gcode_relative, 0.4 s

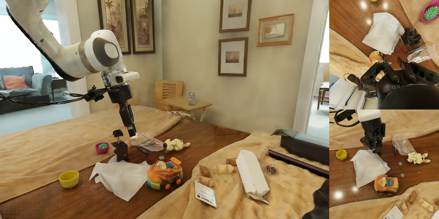R 567 145 146, 13 -25 -96, 58 80 -13, 42. Camera 203 -447 417, 63 73 -27, 75 -66 -1

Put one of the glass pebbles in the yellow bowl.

G91 G1 X42.7 Y-7.7 Z-36.9 A5.1 B3.7 C6.3 S41.8
